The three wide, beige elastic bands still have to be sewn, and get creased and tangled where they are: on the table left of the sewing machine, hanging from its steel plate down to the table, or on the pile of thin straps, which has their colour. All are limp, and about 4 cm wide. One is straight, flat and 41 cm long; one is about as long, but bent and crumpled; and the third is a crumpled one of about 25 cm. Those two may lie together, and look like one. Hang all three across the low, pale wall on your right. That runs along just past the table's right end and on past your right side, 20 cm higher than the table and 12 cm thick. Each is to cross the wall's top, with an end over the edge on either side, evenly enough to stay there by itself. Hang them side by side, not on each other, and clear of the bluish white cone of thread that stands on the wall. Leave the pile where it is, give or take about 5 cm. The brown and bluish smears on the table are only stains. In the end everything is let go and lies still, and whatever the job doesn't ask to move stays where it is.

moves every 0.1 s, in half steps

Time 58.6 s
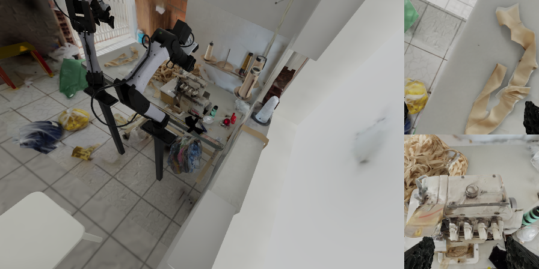C552 R504617447536570562586501448060 L360646570506589545599500488094

R450508540502466496500
R451506545504466495500
R446508555503462493500
R452508554503464493500
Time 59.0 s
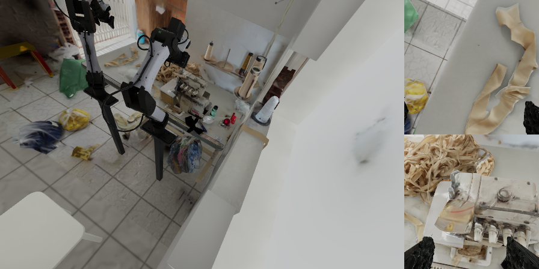C552 R494618454523571567594501466060 L360646570506589545599500488094

R452510556503466493500
R448510559503464493500
R446508555505464494500
R444512556504464492500
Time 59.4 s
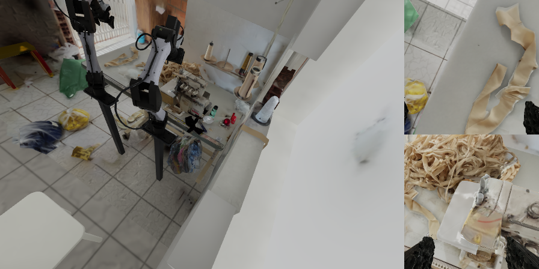C552 R486621462513573567598499482060 L360646570506589545599500488094

R440514560504462492500
R439512556504462492500
R437516557504462492500
R434520556503462490500
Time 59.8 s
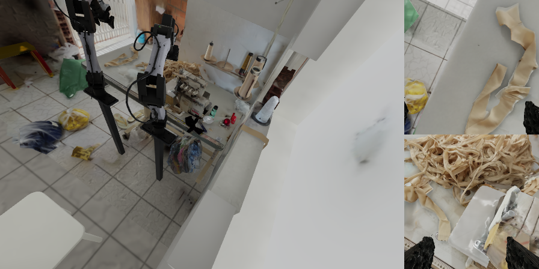C552 R477624470503575566600497500060 L360646570506589545599500488094

R435520553504462492500
R432526553503462490500 L518520494494508502495
R431532551502460489500 L534542489488514504495
R435532546502462489500 L538554485485518503500
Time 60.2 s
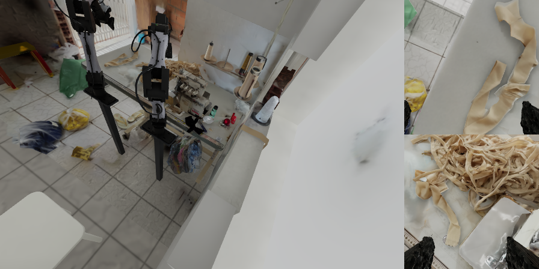C552 R467629478494577564598493518060 L361649569507591542599499487089

R439540546499462488500 L547562484485524506495
R441548544499462488500 L550558487487526506495
R440550543497462490500 L545556490489526508500
R444560539496462491500 L543554492491526509494
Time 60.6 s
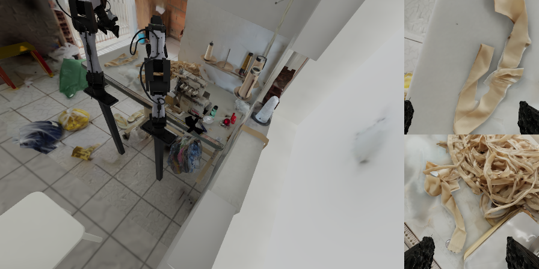C552 R458637484489581558594489534060 L369658566510594532597498475084

R451568537494464492500 L541556493490526510495
R454574535493462493500 L542562490487526509500
R463554524497470495500 L531544495491520509500
R469558519496472498505 L531552495490520507495
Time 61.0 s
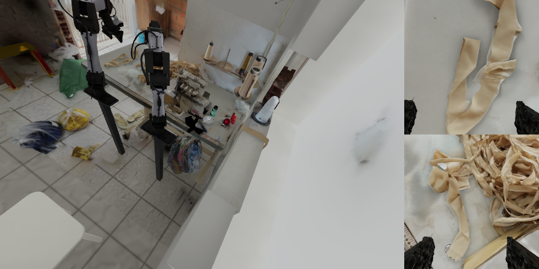C552 R454647489485585550588488546061 L375664564511596527594499465079

R474566516494472499505 L531562492489520508495
R476584517490468500500 L538572488484524509500
R480570514493474500500 L532560490487520509500
R481570511491474501500 L532558490487520509495
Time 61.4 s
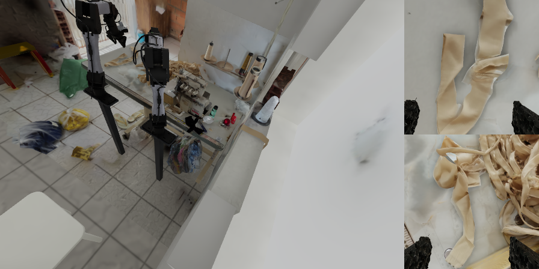C552 R451658491481589542582491556064 L380671562511597521590498457075

R488570514492474503500 L532560490487522509495
R490580514490474503500 L535566487487524509500
R496572508490478503500 L530560486487520509500
R494564502491480501506 L518544487490514507500
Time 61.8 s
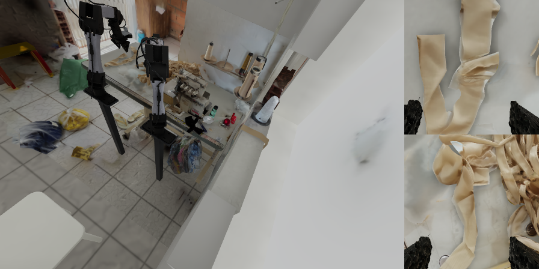C552 R450669494478591534577495563066 L385677561511598515586498449071

R492550503495480503506 L505526494495508506500
R492548503495482503500 L499520496496506505500
R494550499492484503500 L501520494495506503500
R495544496494486502500 L503520493495504503500
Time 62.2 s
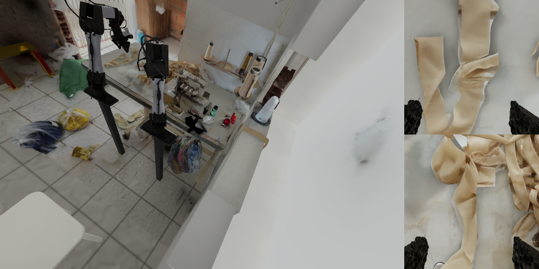C552 R449675495477593530573497568070 L385678561510598515585499448071

R497534495495488503500 L501520492495504503500
R497530495495488503500 L501518494495504503500
R498530494495490503500 L502512496495504503500
R497530495495490503500 L503506498
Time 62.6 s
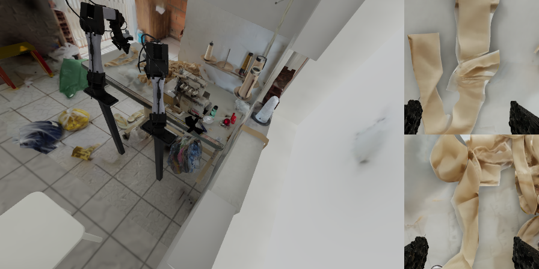C552 R449679495476593527571498570070 L385681560509599513585499447071

R497528495496490505500
R497520495498490504500 L500494500
R497514495498492504500 L499494498
R498510494501494504500 L499494498
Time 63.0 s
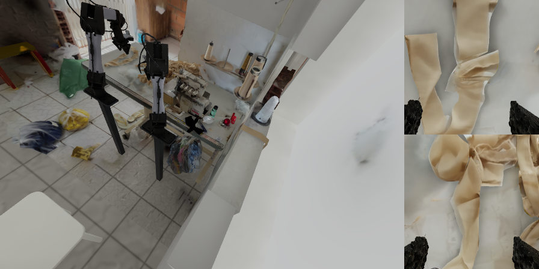C552 R449680496476594525570499571070 L386681560509599512584499446071

R498508494501494504500 L498494501
R498508494499494506500 L498494501
R497510492498494504500 L500494503
R499510491 L500494503
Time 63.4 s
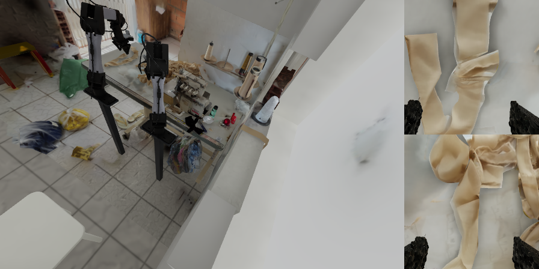C552 R449680496474593525569499572070 L386681560509599512584499446071

R499510491 L500494503
R498508494 L500494503
L498496501
hold
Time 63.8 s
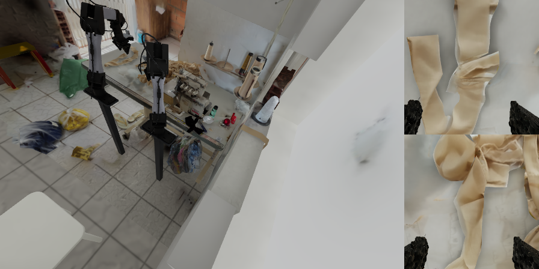C552 R449681495473593524568500573070 L386681561509599513584500446071

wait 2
R496530505 L510520500
R490558510 L518544502
R488562511 L520550501
R483560514 L524566500499502498500
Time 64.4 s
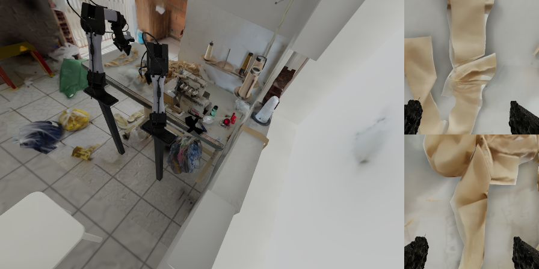C552 R449690495474594522568502573070 L387683560509599513583500445071

R482548523506502501500 L525576504
R480538524508502501500 L520574508
R479534519 L517570510
R480528517 L513558511
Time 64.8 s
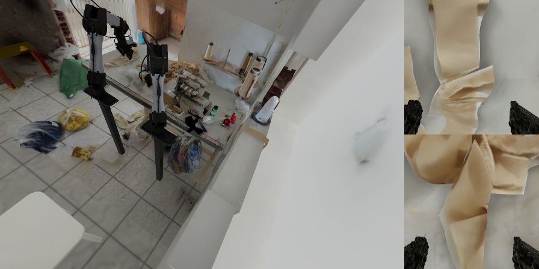C552 R448697497473594523567501574070 L389691561509599512583499444071

R482524515 L510554510
R484516512 L509554506
R486508505 L510558503
R488504501 L510548500
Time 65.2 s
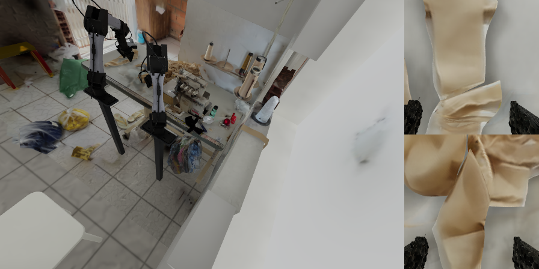C552 R447699499473593525567500574070 L390696562509599513583500444071

R490504500 L508538497
R492504499497504500495 L508528497498498501495
R492504496497504500495 L507524495497498500495
R493504497497504500494 L505524494497498500494
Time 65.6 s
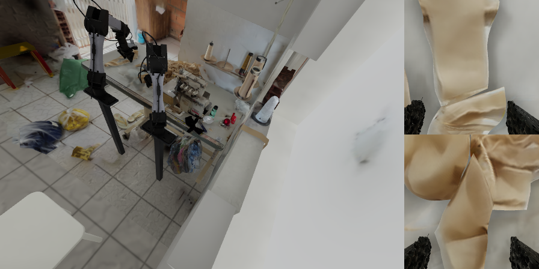C552 R446699499472593525568500573065 L390697563509599514583500444066

R497504500499502498494 L505524494497498500494
R502502499499502498494 L504524492497498500494
R503502498498502497494 L504516495497498500494
R504502499498500497494 L502510496497498500494
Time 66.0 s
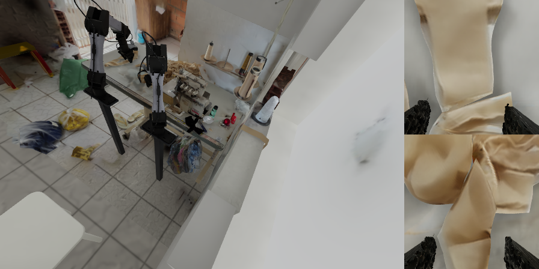C552 R445699499472593525569501573056 L390699563509599514583500445058

R503502498498500497494 L504510495497500500494
R503502498498500497494 L503510493497500500494
R506502498498500497494 L503510493497500500494
R506502498499500498494 L503510493497500500495
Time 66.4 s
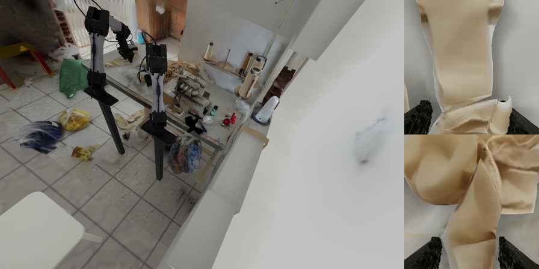C552 R445699499472593525569501573047 L391699563509599514584500445056

R503502498499500498494 L503510493497500500507
R503502498499500498494 L503510493
R503502498499500498494 L503510493
R503502498499500498494 L503510493
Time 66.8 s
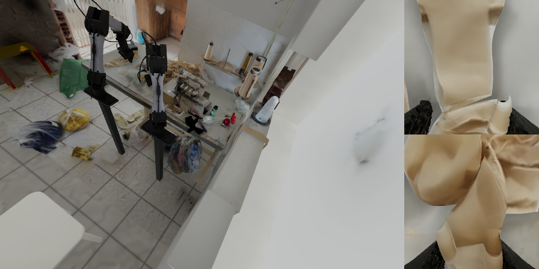C552 R445699499472593525569501573040 L391699563509599514584500446056

R504502499499500498494 L503510493
R503502500499500498494 L503508493
R503500500500500500495 L503510493
R503500500500500500507 L503510493
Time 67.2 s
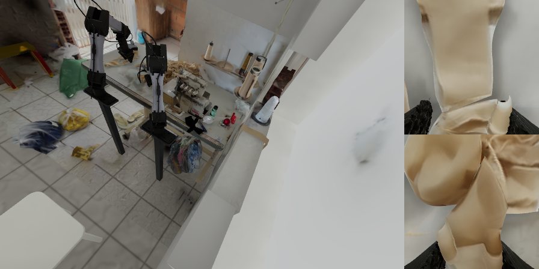C552 R445699499472593525569501573039 L391699563509599514584500446056

R502484486 L503510493
R501466470 L503510493
R500448458 L503510493
R502430447 L503510493
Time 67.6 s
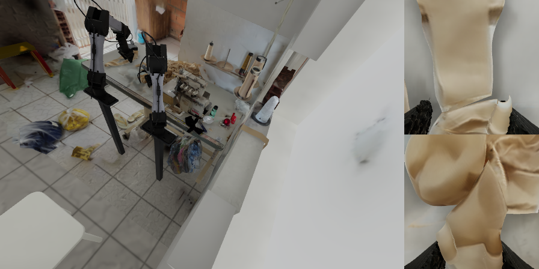C552 R446699496475594523569501572039 L391699563509599514584500446056

R496408449505504504500 L503510493
R490390458510506507500 L503510493
R489380466514510510500 L503510493
R489378471513514511500 L503510493
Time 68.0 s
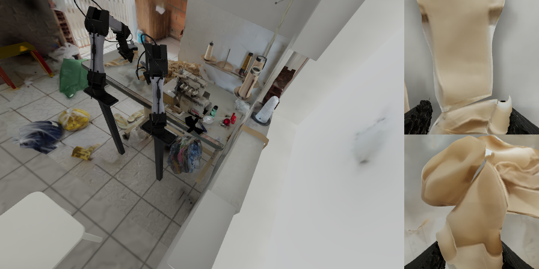C552 R446687491475594525571500571039 L391699563509599514584500446056

R491400477510514510500 L503510493
R491396480511514512500 L503510493
R487384485516516513500 L503510493
R486386490519514513500 L503510493
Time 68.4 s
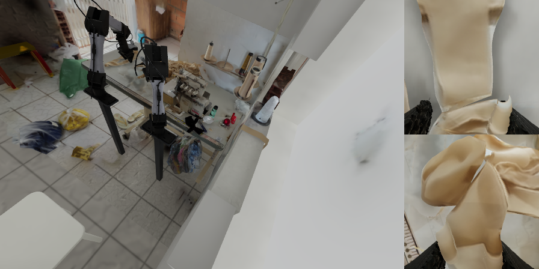C552 R446678487476593526575501566039 L391699563509599514584500446056

R485374493523516515500 L503510493
R487370492523518515500 L503510493
R490384493520516515500 L503510493
R489376491523518515500 L503510493
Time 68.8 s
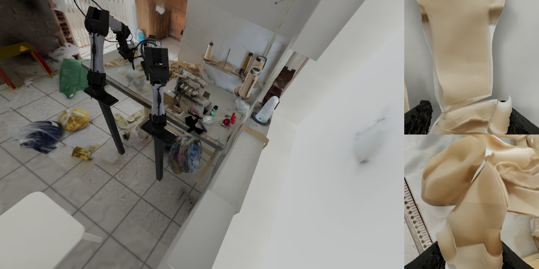C552 R445666486475591533580500560039 L391699563509599514584500446056

R490372490526520516500 L503510493
R491370487526522516500 L503510493
R492362489529524516500 L503508493
R492360489530526518500 L503510493
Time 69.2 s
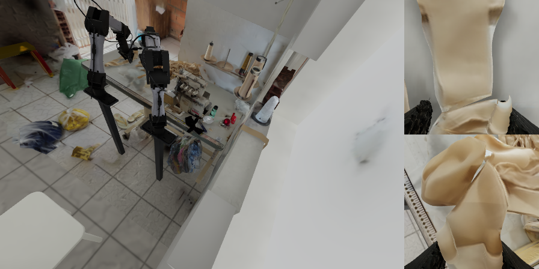C552 R444653485476587542586499552039 L391699563509599514584500446056

R495368489529524516500 L503510493
R496394488525520514500 L503510493
R497404490522516514500 L503510493
R499410488522516514500 L503510493
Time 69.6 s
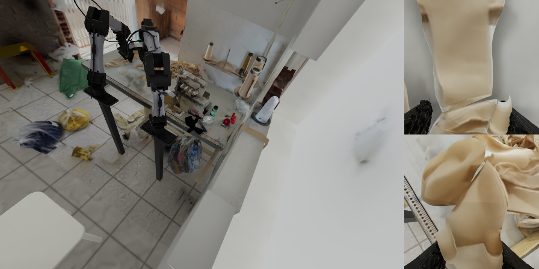C552 R444644484478584549590499544039 L391699563509599514584500446056

R497408490524514513500 L503510493
R496408491525512514500 L503510493
R496412491525510514500 L503510493
R499416491524508513500 L503510493
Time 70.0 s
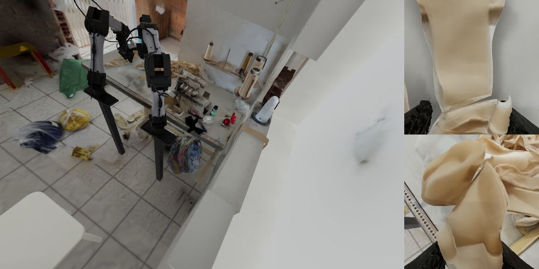C552 R444639484479583552592499539039 L391699563509599514584500446056

R497418490524508513500 L503510493
R496420491524506513500 L503508493
R496418491524506513500 L503510493
R496420491524506513500 L503510493
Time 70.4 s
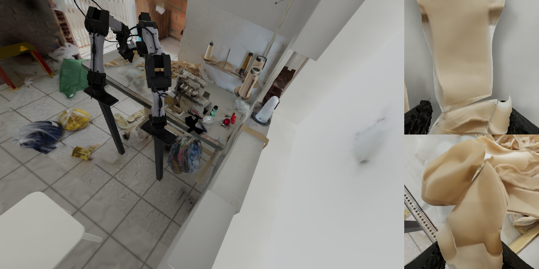C552 R444636484480582554593499536039 L391699563509599514584500446056

R496426491523504511500 L503510493
R497434490521502512500 L503510493
R497438490520502511500 L503510493
R499436491520502511500 L503510493
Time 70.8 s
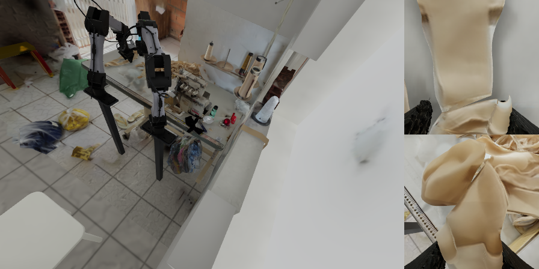C552 R444635484481581555594499535039 L391699563509599514584500446056

R497436492521500512500 L503510493
R497442492520500511500 L503510493
R497460495515500507500 L503510493
R493478505509498506500 L503510493
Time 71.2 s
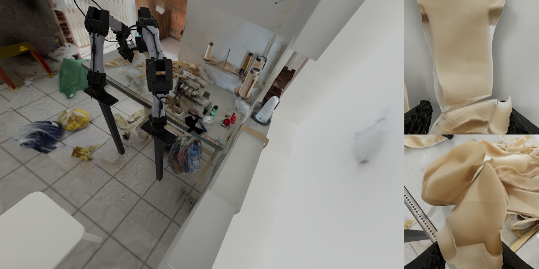C552 R444628481478576561594499534039 L391699563509599514584500446056

R493496510 L503510493
R495502511 L503510493
R494502509 L503510493
R497506507 L503510493
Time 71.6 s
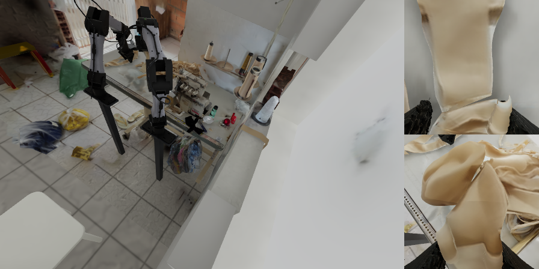C552 R444626482478575563594499534039 L391699563509599514584500446056

R498506504 L503510493
R500508503 L503510493
R498510501 L503508493
R498510501 L503510493
R497510500 L503510493
R497510500 L503508493
R498510501 L503510493
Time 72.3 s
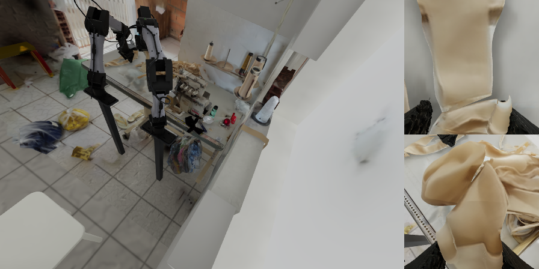C552 R444626483477574563594500534039 L391699563509599514584500446056

R500508500 L503510493
R500508500 L503510493
R500504497 L503510493
R500504497 L503510493
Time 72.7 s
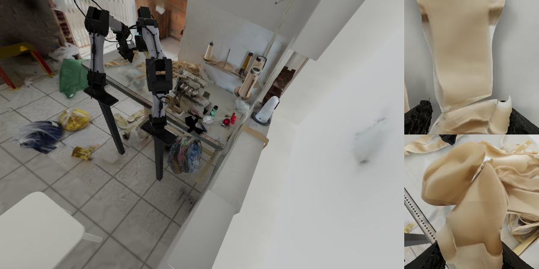C552 R444627483477575562594500534039 L391699563509599514584500446056

L503510493
L503510493
L503510493
L503510493
L503508493
R523488481503506500500 L501496492
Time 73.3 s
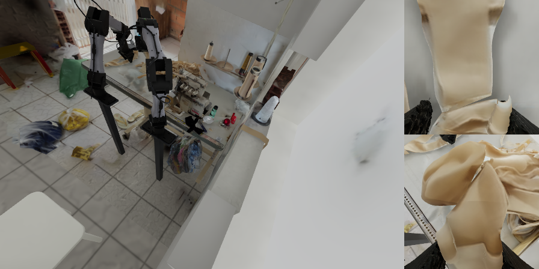C552 R444628483477575562594500534039 L391699563509599514584500446056

R546478465508512501500 L500484490
R565466449512516504500 L499472488
R556458455515514504500 L499470488
R557454452515516504500 L501466480497492500500
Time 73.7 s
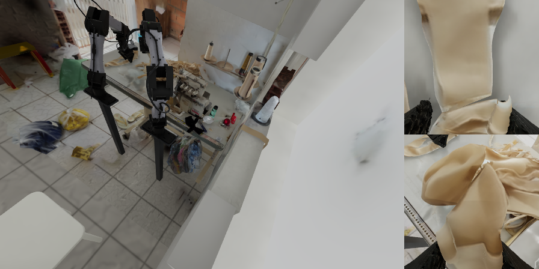C552 R451624478480571567596500529039 L391699563509599514584500446056

R559466448511516502500 L499460471499484498500
R574474442508522501500 L499454461497476500500
R557480450506518501500 L497454465499480498500
R557480445506518501500 L497456468500476500500
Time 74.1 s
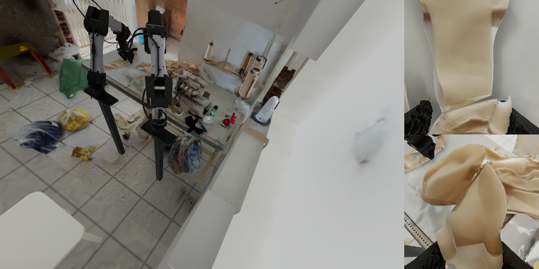C552 R460619472485566574598500520039 L391699559508599512588498453056

R561486444503522500500 L494454467503470500500
R577490436503528500500 L494454460504464502500
R557490445500520500500 L494454475507472503500
R556492444500522500500 L493454480508470501500
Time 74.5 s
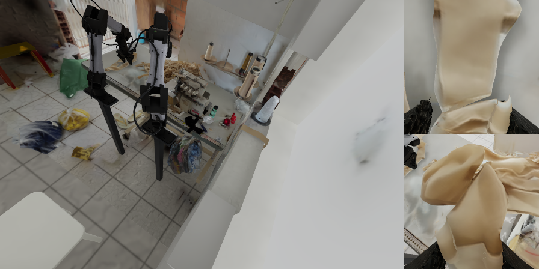C552 R470616465494563578600500508039 L391699552506599509594498466056

R559496441500526500500 L493454483511466502500
R568496437500530500500 L494454477511462502500
R572496429500536500500 L496454473513458501500
R572498429500538500500 L499454474514454502500
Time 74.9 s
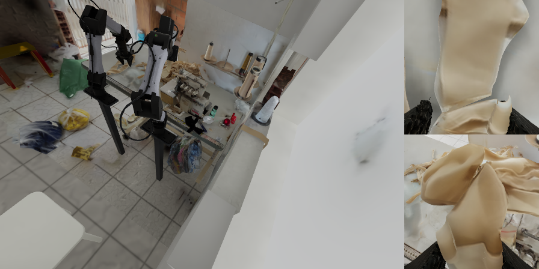C552 R481614458508561579600500490039 L391699545503600508598499483056

R556502441497530500500 L497454482516460501500
R556506441496534501500 L500454483516456501500
R559508438496536501500 L501456480516450501500
R545506449496530501500 L498456487514460502500
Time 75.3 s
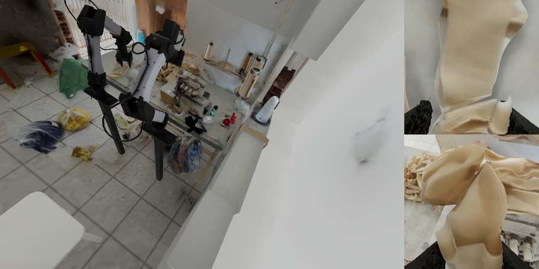C552 R492614450524560576595500469039 L393698539500600509600500503056

R546506448497532502500 L502456482514456502500
R547506445498534501500 L503458476514450502500
R564504435498546501500 L507462461512444504500
R561506434497546500500 L511462460512440504500
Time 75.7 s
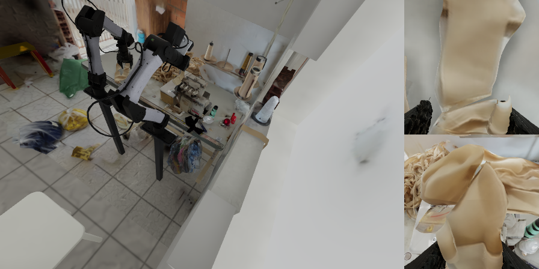C552 R502614443541560569586501449039 L395697533496599510597502524056

R557506435497544500500 L513462459512436504500
R554506435498544501500 L512464458511434502500
R553504433498546501500 L513466452510434503500
R549504434498544501500 L512466448508434504500
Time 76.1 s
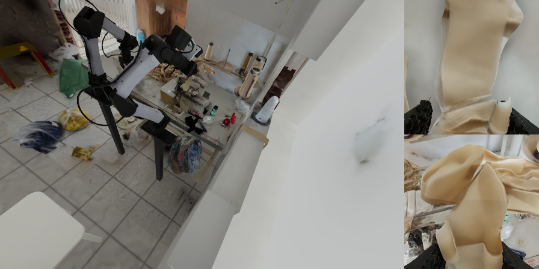C552 R514614433558560555568501427039 L400697526492599511587501550056

R546504433500544503500 L510470444506436505500
R548506429500546503500 L506472442505438504500
R546506430501546504500 L496480453503450505500
R546506433501546504500 L492488464503460505500
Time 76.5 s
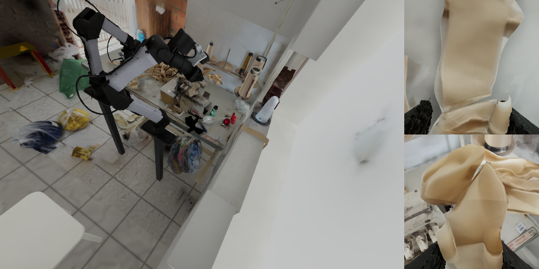C552 R522614421570560537546501411039 L404697519490599508571502570056

R545504432502546506500 L488498476505474507500
R547504428503548505500 L487504482505484507500
R544502420505552504500 L489496495508492504500
R539498421507550503500 L490494500507496503500
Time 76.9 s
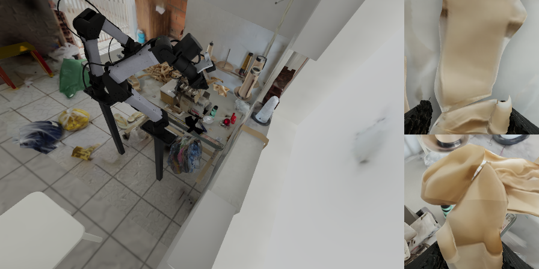C552 R529616409575564518522503402039 L404699516488599508566502575056

R540496418507550500500 L490494500504498502518
R543496416507550500500 L490492500502498503518
R533492442505536497500 L490492500502498503511
R533494442505534497500 L490492500
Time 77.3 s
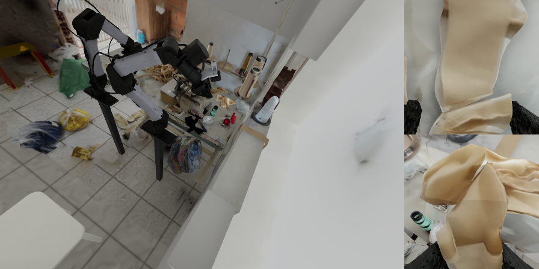C552 R535618398575566503499505400039 L404699516488599509565501576072

R537494435502538496500 L490492500
R534494434502538496500 L490492500
R541500429499538498500 L490466500
R543504423497538500500 L490440500
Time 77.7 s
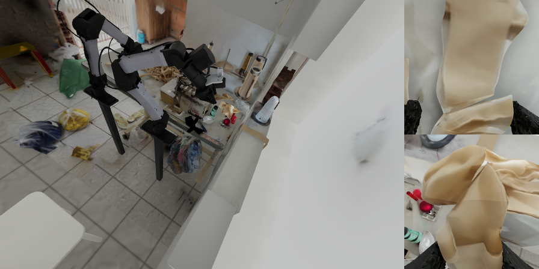C552 R540620390573567493484507402039 L404698516486599508565502576072

R544504417494540499500 L494420499
R549508417493538500500 L496402508
R553510419493536500500 L493400510504500499500
R553510416490536500500 L486404505
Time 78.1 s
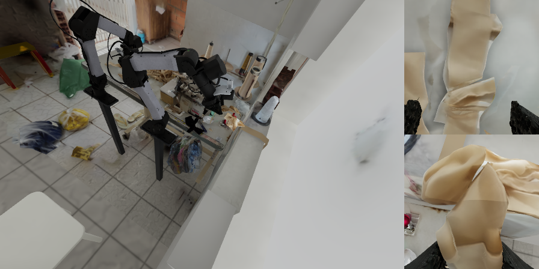C552 R549625379567571481469504405039 L404687518487599511565500576072

R538500436493530497500 L486428498
R542500438492526496500 L472432512500508503500
R548500439494524495500 L458430527502512503500
R553502436492524496500 L455426537505514504500
